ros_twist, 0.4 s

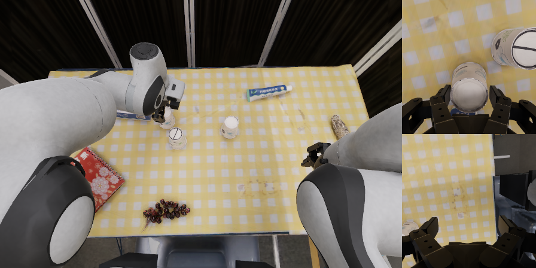R 325 -257 309, -4 1 -100, -100 0 4, 85. L 603 157 84, -1 0 -100, -99 14 1, 56. Camera 220 -5 853, 37 2 -93, 7 -100 0

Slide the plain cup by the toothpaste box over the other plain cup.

right_twist: {linear: {x: 0.000, y: 0.000, z: 0.000}, angular: {x: 0.00, y: 0.00, z: 0.00}}
right_gripper: {position: 0.085}
left_twist: {linear: {x: 0.001, y: 0.001, z: -0.025}, angular: {x: 0.00, y: 0.00, z: 0.00}}
left_gripper: {position: 0.056}
